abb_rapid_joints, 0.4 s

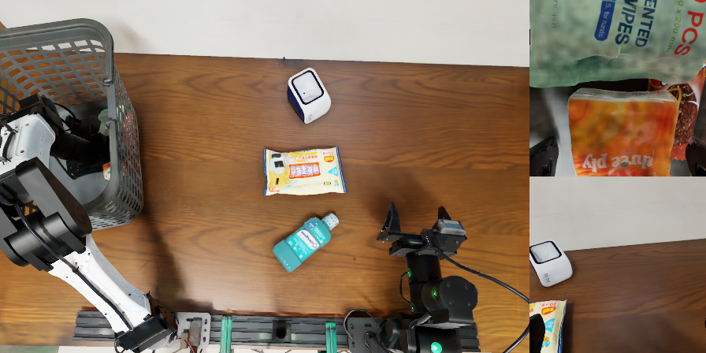R joints -5 1 0 -4 -1 3, 243 -265 188, 99 -6 -9, -6 -100 -3, 97. L joints 32 127 96 -60 17 14, 380 429 58, 15 -25 -96, 28 -92 28, 76. Camera 69 44 819, 35 0 -94, 3 -100 1
T_ROB_R: MoveAbsJ [-5.2,1.3,0.2,-4.3,-1.2,2.6], vmax, fine, tool0;
T_ROB_R: g_MoveTo 96.6;
T_ROB_L: MoveAbsJ [31.8,126.7,96.1,-59.9,17.3,13.8], vmax, fine, tool0;
T_ROB_L: g_MoveTo 75.5;

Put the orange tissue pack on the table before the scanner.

T_ROB_L: MoveAbsJ [31.4,125.0,93.3,-57.2,16.9,11.8], vmax, fine, tool0;
T_ROB_L: g_MoveTo 76.0;
